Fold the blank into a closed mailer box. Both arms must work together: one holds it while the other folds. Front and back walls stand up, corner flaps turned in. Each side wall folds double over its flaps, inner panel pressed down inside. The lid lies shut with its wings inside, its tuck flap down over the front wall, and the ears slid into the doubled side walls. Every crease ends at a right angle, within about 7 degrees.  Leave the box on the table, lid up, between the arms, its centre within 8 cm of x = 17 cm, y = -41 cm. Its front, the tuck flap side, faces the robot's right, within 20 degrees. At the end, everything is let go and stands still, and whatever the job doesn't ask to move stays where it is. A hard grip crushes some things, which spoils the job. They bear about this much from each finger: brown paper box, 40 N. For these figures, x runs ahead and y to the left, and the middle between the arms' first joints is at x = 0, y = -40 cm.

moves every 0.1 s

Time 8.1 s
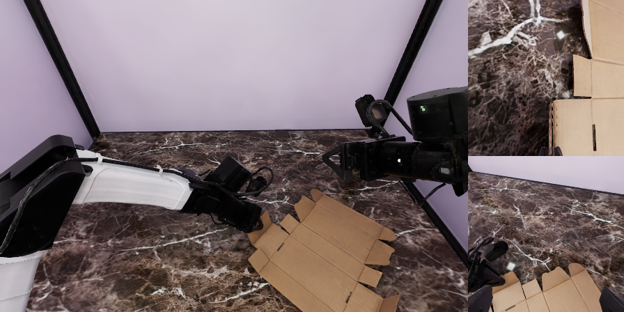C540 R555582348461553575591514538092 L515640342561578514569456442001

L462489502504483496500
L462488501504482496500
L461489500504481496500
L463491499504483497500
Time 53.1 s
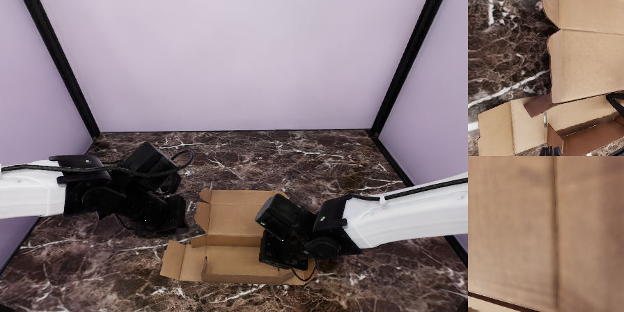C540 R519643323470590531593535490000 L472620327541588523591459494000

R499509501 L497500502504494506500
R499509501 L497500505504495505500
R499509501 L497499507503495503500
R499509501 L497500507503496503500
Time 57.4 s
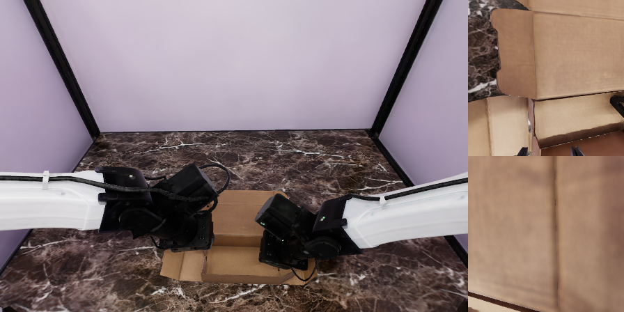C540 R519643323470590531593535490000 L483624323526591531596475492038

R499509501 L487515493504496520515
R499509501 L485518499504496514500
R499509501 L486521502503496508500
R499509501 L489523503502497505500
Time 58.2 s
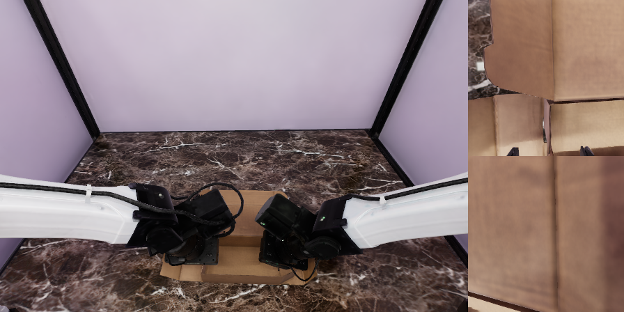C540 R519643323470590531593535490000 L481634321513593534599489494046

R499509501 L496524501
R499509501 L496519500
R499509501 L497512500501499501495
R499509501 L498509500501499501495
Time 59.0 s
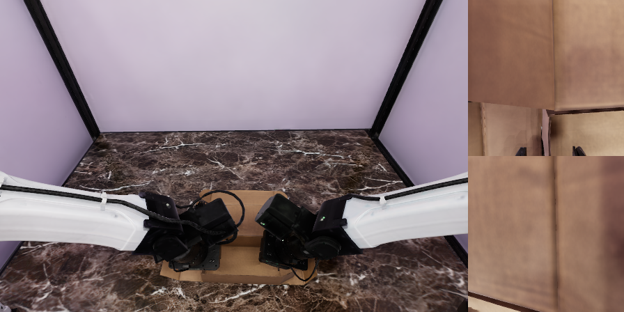C540 R519643323470590531593535490000 L482639321513593534599489494033

R499509501 L497504501501499501492
R499509501 L497503501501499501492
R499509501 L497503501501499501492
R499509501 L497503501501500501492
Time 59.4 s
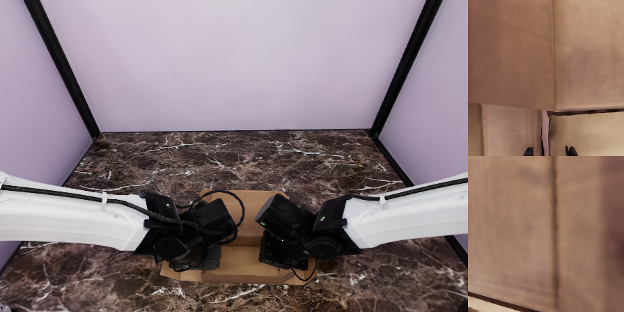C540 R519643323470590531593535490000 L482639322513593535599489495021

R499509501 L497503500501500501492
R499509501 L497504499501500501492
R499509501 L497504499500500501493
R499509501 L497504498500500501494
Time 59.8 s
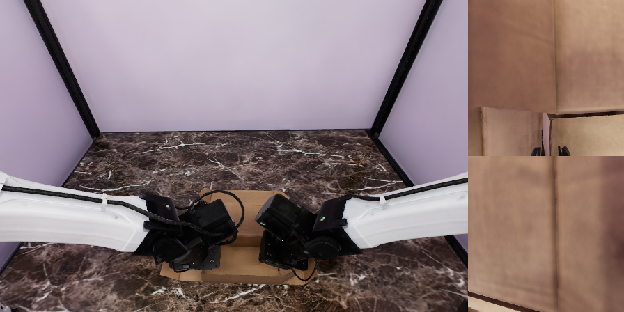C540 R519643323470590531593535490000 L482639322512593536599489495011

R499509501 L498502498499500501495
R499509501 L498501499500500501495
R499509501 L499501499500500501495
R499509501
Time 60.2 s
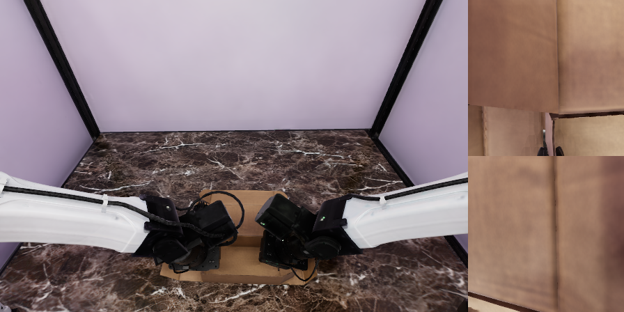C540 R519643323470590531593535490000 L482640322512592536599489495003

R499509501
R499509501
R499509501
R499509501 L499501499499500500520
R499509501 L499500499499500500520
R499509501 L499500499499500500517
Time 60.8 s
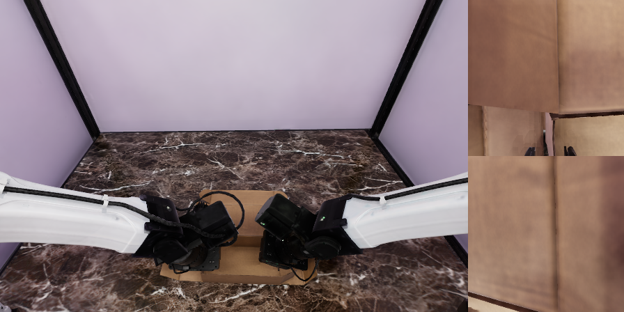C540 R519643323470590531593535490000 L481640322512592536599490495021

R499509501
R499509501
R499509501
R499509501
R499509501 L499487499
R499509501 L499474500
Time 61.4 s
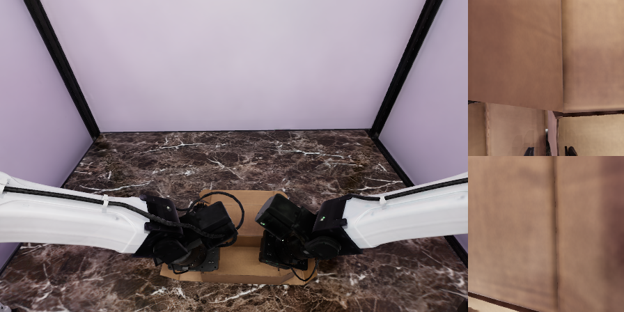C540 R519643323470590531593535490000 L480640321510593535600492495022

R499509501 L498460500
R499509501 L501444503501500497500
R499509501 L502443504502500495500
R499509501 L499451503501500495500
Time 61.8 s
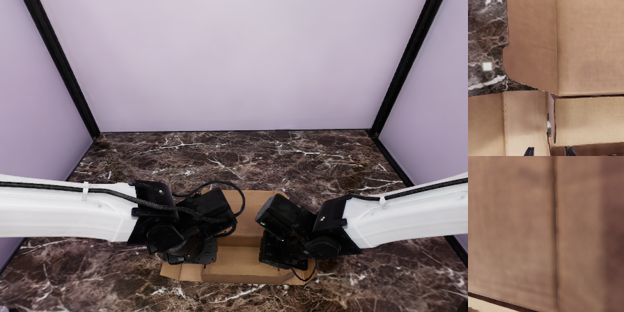C540 R519643323470590531593535490000 L480630321510593535600492495022

R499509501 L488469502501501494522
R499509501 L483481502500501493522
R499509501 L481487503500500491514
R499509501 L485490503501501491500
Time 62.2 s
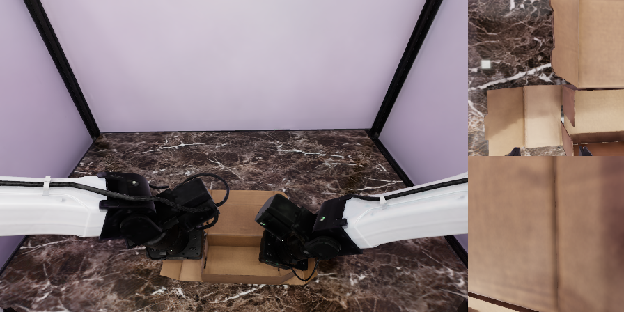C540 R519643323470590531593535490000 L473626320512593534599489497044

R499509501 L493491504502502491500
R499509501 L497491505502503491500
R499509501 L499491506502502491500
R499509501 L499490506502502491500
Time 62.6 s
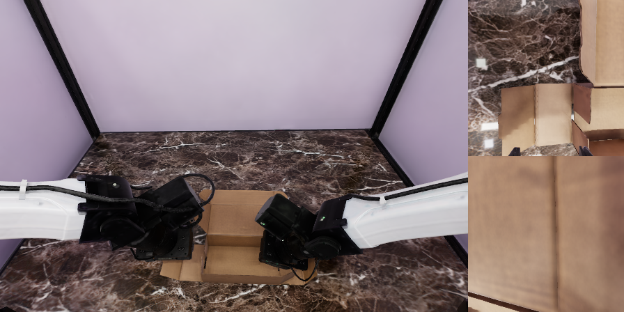C540 R519643323470590531593535490000 L469626320515593533599485497044

R499509501 L500490506503502491500
R499509501 L500490505503502492500
R499509501 L503490505503502493500
R499509501 L505490506503502494500
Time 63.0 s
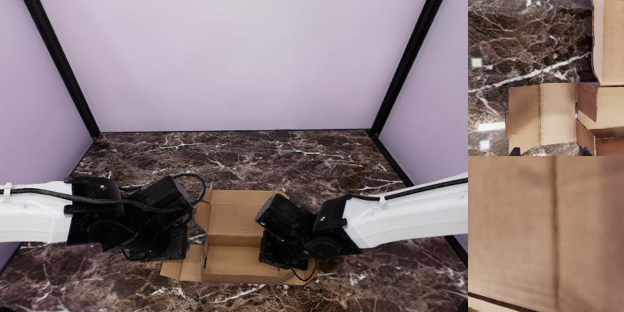C540 R519643323470590531593535490000 L467626320518593533598482497044

R499509501 L507490506503502494500
R499509501 L506491506502502495500
R499509501 L506491505502502495500
R499509501 L505490505502502495500
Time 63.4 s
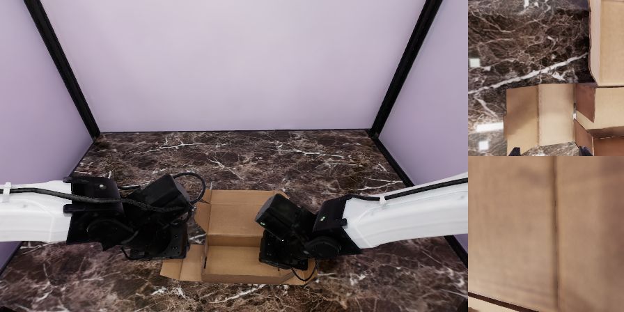C540 R519643323470590531593535490000 L468626321519592533598481496044

R499509501 L505491505503501495500
R499509501 L504493503502501497500
R499509501 L503497502
R499509501
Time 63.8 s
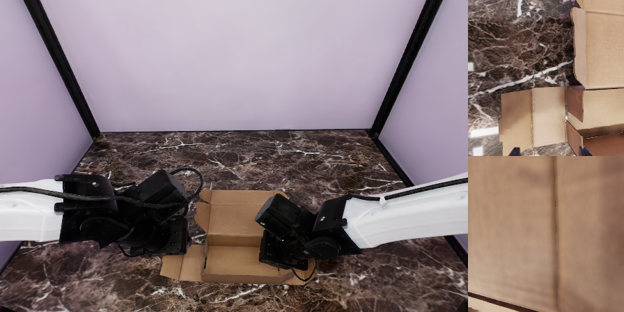C540 R519643323470590531593535490000 L469624322523591535597477495044

R499509501
R499509501
R499509501
R499509501 L489508501
R499509501 L478515502
R499509501 L468522502
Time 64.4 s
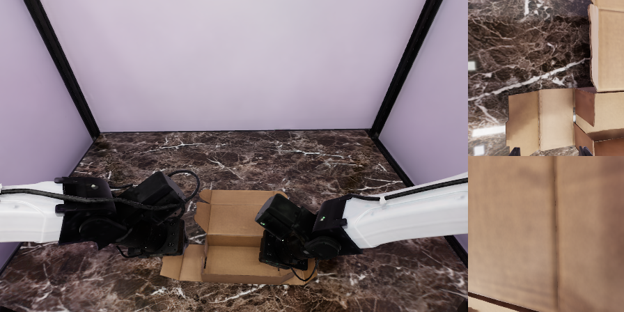C540 R519643323470590531593535490000 L465627322521592534598479496044

R499509501 L466521501
R499509501 L482514501502501497500
R499509501 L496511501502502497500
R499509501 L506511501502502497500
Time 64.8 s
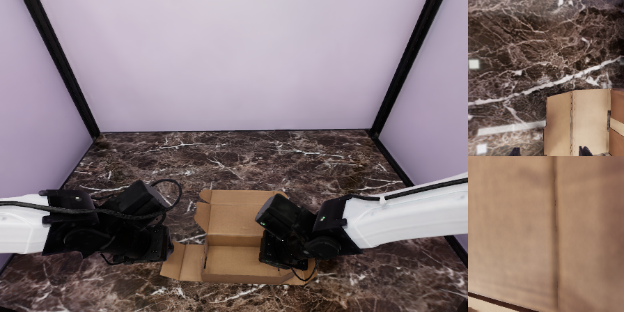C540 R519643323470590531593535490000 L457632322522591534598478497044

R499509501 L508513501
R499509501 L506517499
R499509501 L505519498
R499509501 L504514498
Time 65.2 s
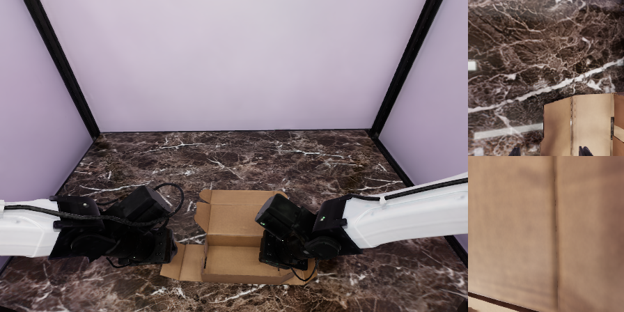C540 R519643323470590531593535490000 L459636323523591535597477496044

R499509501 L504510498
R499509501 L515505497500501500495
R499509501 L526503496500501500495
R499509501 L524502496500500501492
